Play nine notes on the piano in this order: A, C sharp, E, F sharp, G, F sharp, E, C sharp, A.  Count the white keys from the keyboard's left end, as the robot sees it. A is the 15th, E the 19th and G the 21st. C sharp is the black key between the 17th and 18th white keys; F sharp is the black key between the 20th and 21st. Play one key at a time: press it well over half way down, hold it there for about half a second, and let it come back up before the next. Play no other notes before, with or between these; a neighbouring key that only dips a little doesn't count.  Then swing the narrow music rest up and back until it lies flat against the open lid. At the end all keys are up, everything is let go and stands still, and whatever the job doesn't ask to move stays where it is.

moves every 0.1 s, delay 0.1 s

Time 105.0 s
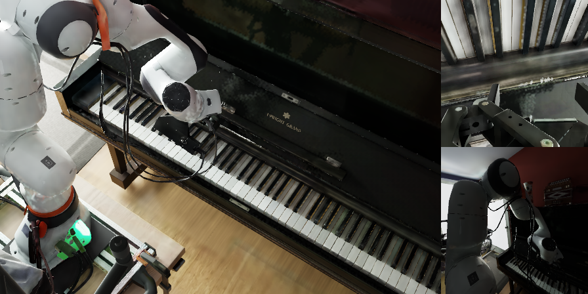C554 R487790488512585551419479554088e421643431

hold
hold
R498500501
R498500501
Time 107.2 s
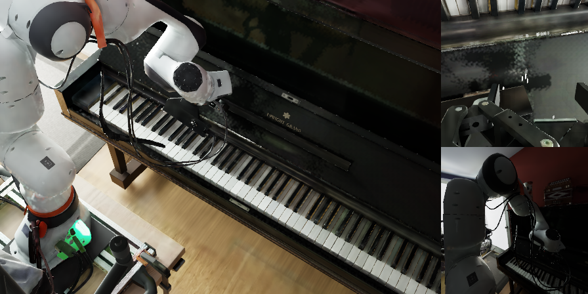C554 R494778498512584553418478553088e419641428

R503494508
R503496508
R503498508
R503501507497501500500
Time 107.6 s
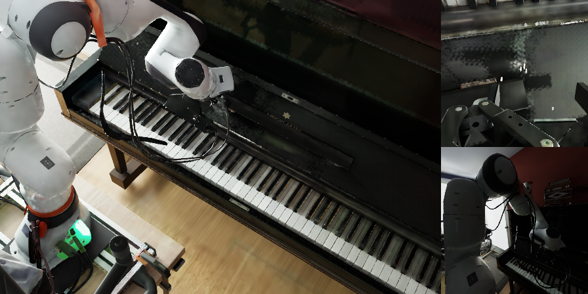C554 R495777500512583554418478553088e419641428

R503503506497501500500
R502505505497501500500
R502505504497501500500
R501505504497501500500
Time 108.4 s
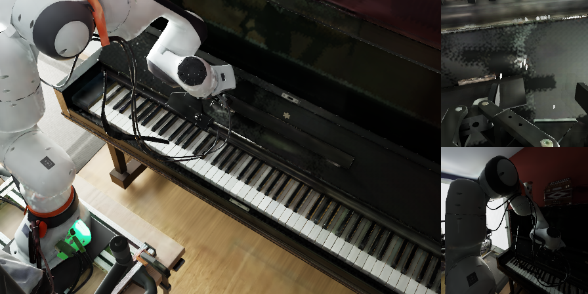C554 R496777501512584553418478553088e420642429

R500501502
hold
hold
R501501498
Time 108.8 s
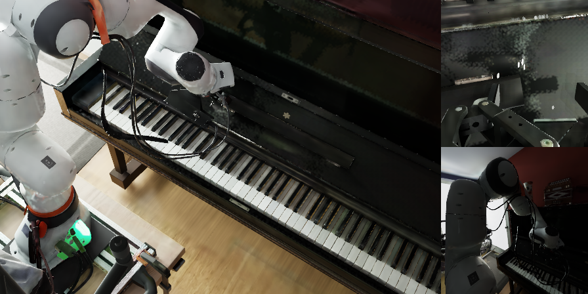C554 R495778502513585551419480554088e420642430

R501501498
R501500498
hold
hold
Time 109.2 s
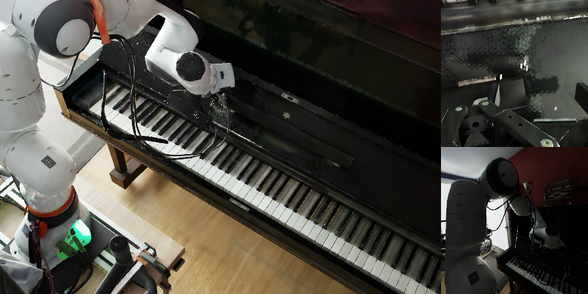C554 R496778501513585551419480555088e420642430

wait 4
R496493496
R494487492
R488476484
R481465477
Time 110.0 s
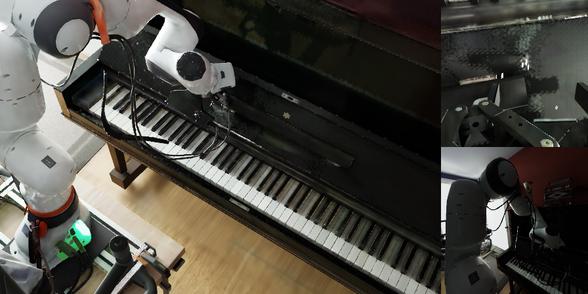C554 R497777501513585550419480555088e418641428

R474456470
R469450466
R468453467
R469459470
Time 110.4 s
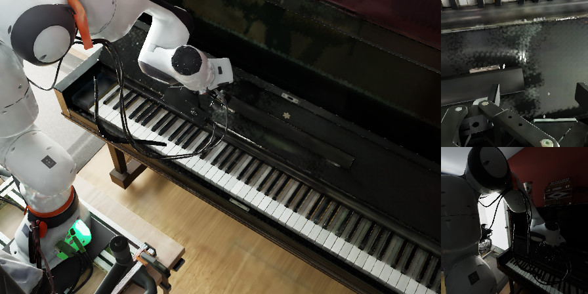C554 R493766494514586550419482555088e412637419

R473470476
R478480480
R484489485
R489495488
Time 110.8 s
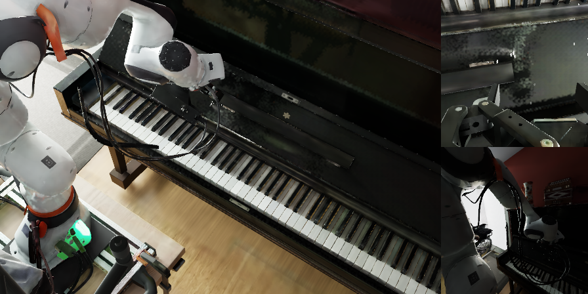C554 R489759490514585551419481555088e405634410

R492497491
R493498492
R494498492
R494498493
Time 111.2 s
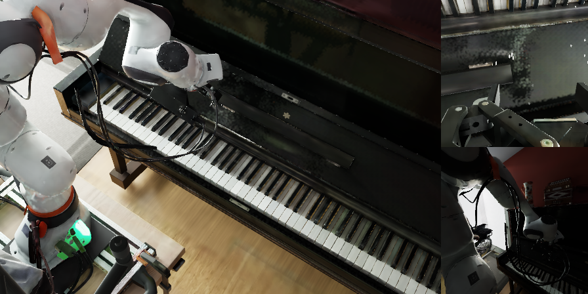C554 R488759489513585551419480555088e403634408

R495497493
R495497496
R496497499
R497498501
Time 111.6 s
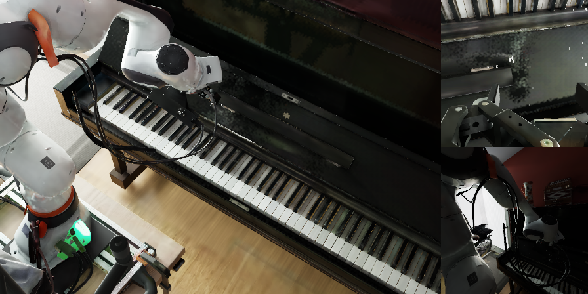C554 R487758488513585551419479554088e402634406

hold
hold
R502502500
R502502500
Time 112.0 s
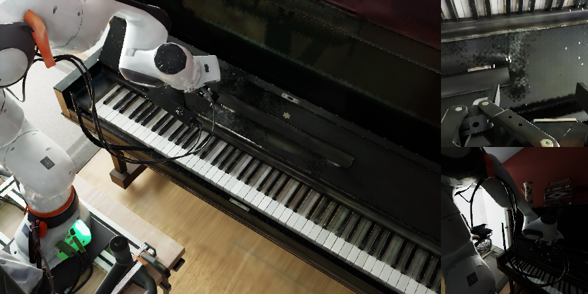C554 R486758488513585551419479554088e401634406

R502502500
R502502500
R502502500
R502502500
R502502500
R502502501
R502502501
R502502501
R502501501
R502500501
R502499501
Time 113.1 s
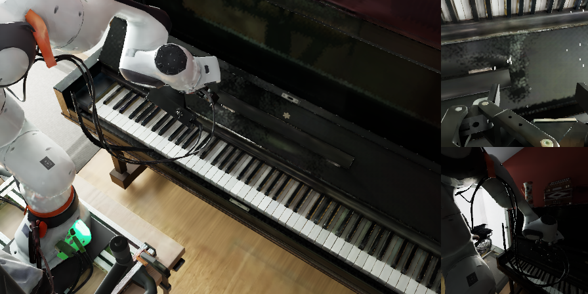C554 R486758487512585551419479555088e402634406

R502498502
R502499501
R502499501
hold
hold
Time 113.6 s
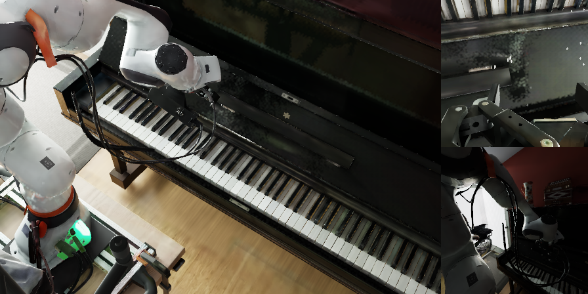C554 R486758488513585551419479554088e402634406

hold
hold
hold
hold
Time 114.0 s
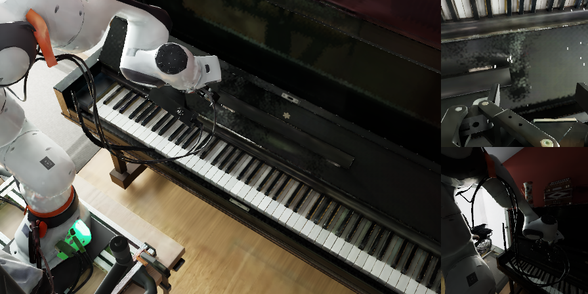C554 R487758488513585551419479555088e402634406

hold
hold
hold
hold
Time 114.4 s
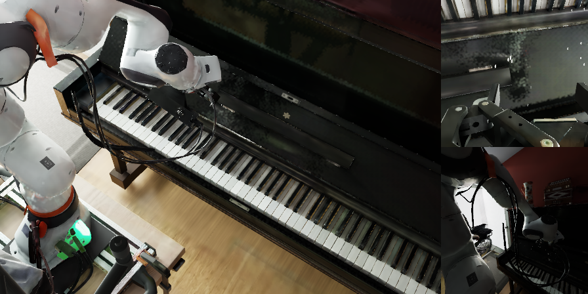C554 R487758488513585551419479555088e402634406

hold
hold
hold
hold
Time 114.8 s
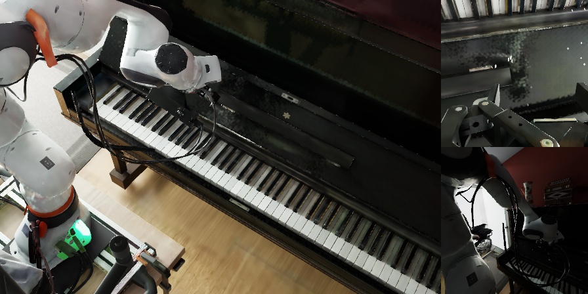C554 R487758488513585551419479555088e402634406

done
